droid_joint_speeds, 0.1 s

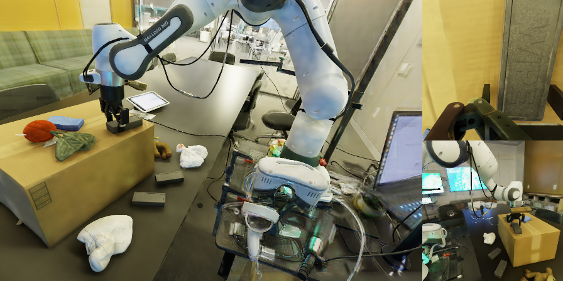R joints -14 38 24 -98 -20 133 -51, 668 89 276, 0 0 -100, -94 34 0, 66. Camera 180 661 691, 17 -84 -52, -95 -28 15

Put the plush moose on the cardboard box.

[0.01, 0.00, -0.01, 0.00, 0.01, 0.00, -0.01, 0.22]
